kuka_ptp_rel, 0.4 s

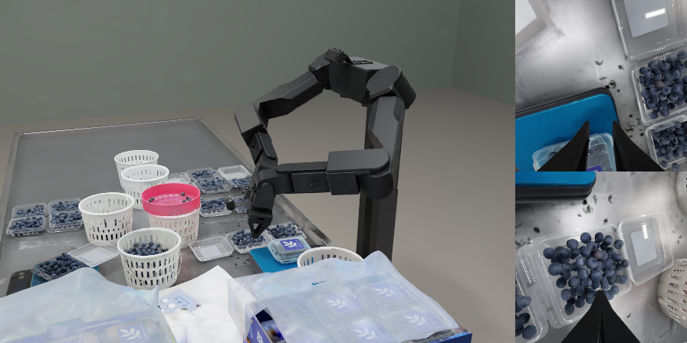R joints -61 6 102 -81 -41 -14 53, 444 109 79, 46 28 -84, 88 -23 41, 0. L joints 50 -46 -67 86 74 19 -68, 478 258 109, 14 -16 -98, -28 -95 12, 23. Camera 997 1681 858, -33 -88 -34, -94 35 0

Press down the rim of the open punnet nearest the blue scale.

R: PTP_REL {A1 -3.75, A2 3.08, A3 5.99, A4 -3.11, A5 7.46, A6 7.28, A7 -6.95}
L: PTP_REL {A1 3.02, A2 9.14, A3 0.92, A4 -12.25, A5 1.19, A6 3.97, A7 -0.88}
L: GRIP(24.0)
